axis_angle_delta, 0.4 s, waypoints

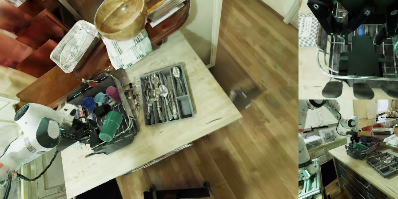R 575 169 120, -13 -4 -99, 31 -95 -1, 62. Camera 432 -375 766, 34 29 -89, -12 -93 -34

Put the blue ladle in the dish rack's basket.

position: 2.5 -2.0 4.3; rotation: 0.15 -0.26 0.96 10.1; gripper: 3.2
